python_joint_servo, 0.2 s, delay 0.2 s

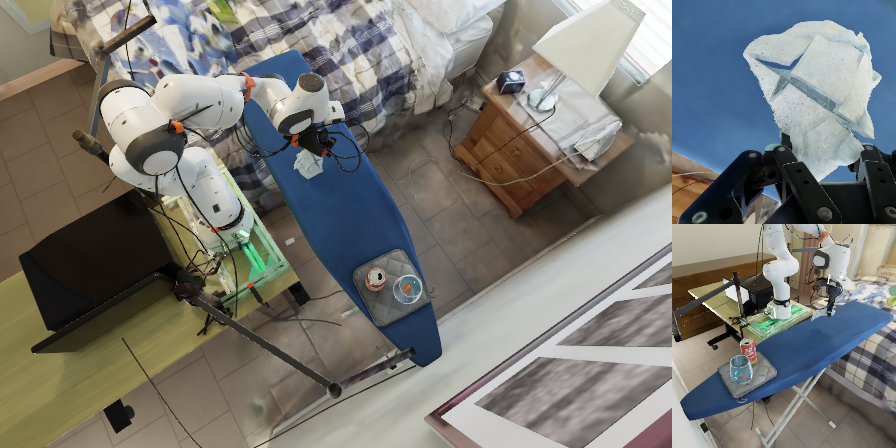R joints -4 -20 6 -156 2 137 -27, 384 13 112, 0 0 -100, -47 88 0, 44. Camera 75 -565 1271, 17 25 -95, 84 -55 0
arm.servo_j([-0.071, -0.351, 0.111, -2.723, 0.037, 2.390, -0.469])
arm.gripper.move(0.044)

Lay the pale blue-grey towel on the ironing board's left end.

arm.servo_j([0.123, -0.251, 0.245, -2.626, 0.062, 2.398, -0.565])
arm.gripper.move(0.004)
